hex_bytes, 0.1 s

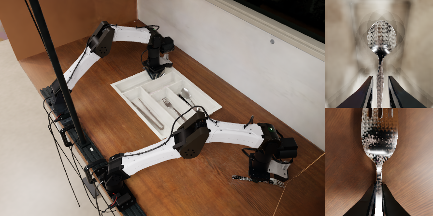R 333 974 621, 4 100 2, -19 2 -98, 9. L -55 966 1213, -2 100 -1, 58 0 -81, 20. Camera 987, -1 70 72, 100 1 0

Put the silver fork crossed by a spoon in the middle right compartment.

8037FF7DE80B80E800F358027FE7FA800800800CBA
